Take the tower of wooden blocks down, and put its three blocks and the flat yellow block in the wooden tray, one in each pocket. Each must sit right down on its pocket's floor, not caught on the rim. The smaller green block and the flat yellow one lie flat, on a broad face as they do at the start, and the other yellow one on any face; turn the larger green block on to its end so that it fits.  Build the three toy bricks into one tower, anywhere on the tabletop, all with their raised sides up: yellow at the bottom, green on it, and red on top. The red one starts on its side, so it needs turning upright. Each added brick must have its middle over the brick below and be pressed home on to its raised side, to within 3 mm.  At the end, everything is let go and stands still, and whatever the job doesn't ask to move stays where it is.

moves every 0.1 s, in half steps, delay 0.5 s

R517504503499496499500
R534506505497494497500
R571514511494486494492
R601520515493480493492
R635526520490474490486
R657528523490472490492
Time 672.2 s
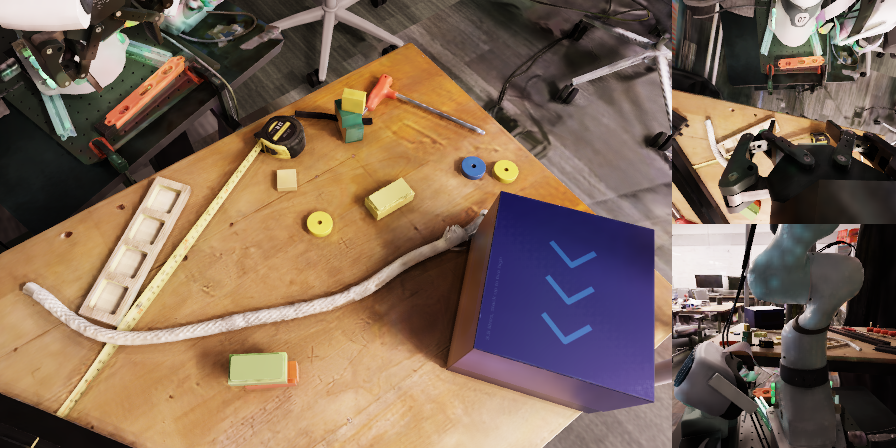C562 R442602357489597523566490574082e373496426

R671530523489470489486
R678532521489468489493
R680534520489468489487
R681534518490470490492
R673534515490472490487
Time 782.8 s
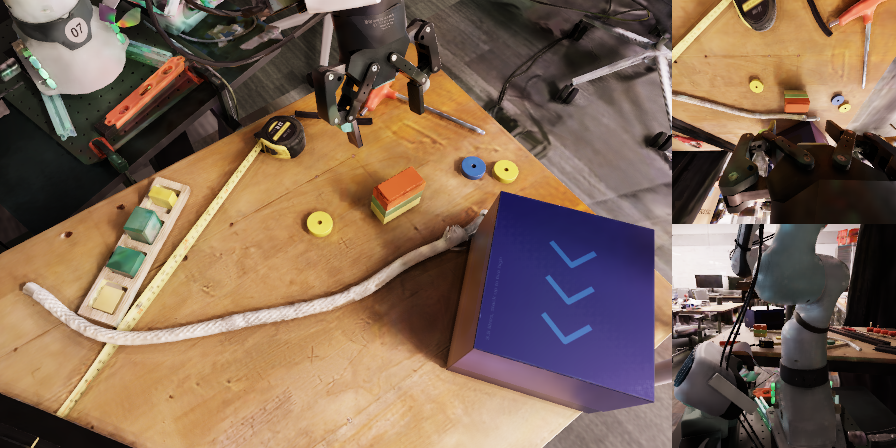C562 R519613341521592468583500555082e413498406

done
